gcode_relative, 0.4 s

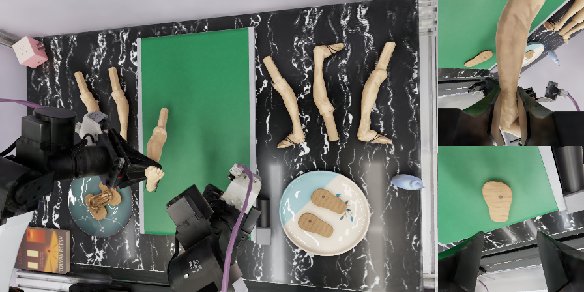R 276 -81 121, 7 3 -100, -45 -89 -5, 67. L 404 51 194, 5 -53 -85, 69 -59 41, 20. Camera 453 -198 705, -1 20 -98, -1 -98 -20

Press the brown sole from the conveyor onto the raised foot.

T1 G91 G1 X0.0 Y10.1 Z-7.1 A0.2 B0.9 C0.0 S65.7
T2 G91 G1 X0.0 Y0.0 Z0.0 A0.0 B0.0 C0.0 S0.0
